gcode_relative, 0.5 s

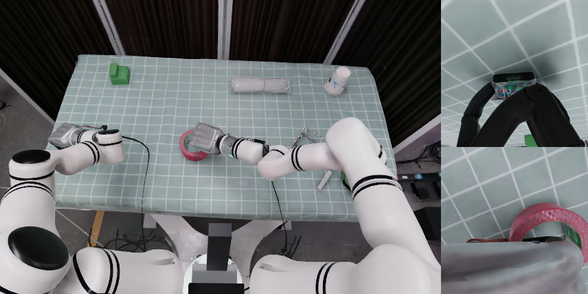R 409 56 27, -1 -1 -100, 33 94 -1, 14, tips -13 99 113, -25 115 142, -26 81 88, -40 81 72, -64 78 78. L 411 485 15, 38 -19 -91, 44 90 -1, 47, tips 28 92 122, 47 130 139, 40 80 82, 53 81 64, 67 81 50. Camera 5 5 865, 44 1 -90, 5 -100 2

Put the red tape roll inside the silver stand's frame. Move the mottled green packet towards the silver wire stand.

T1 G91 G1 X-0.9 Y-33.4 Z45.8 A-0.1 B-0.3 C-7.5 S0.0
T2 G91 G1 X-0.8 Y-74.9 Z44.8 A-0.1 B0.1 C-18.3 S0.0
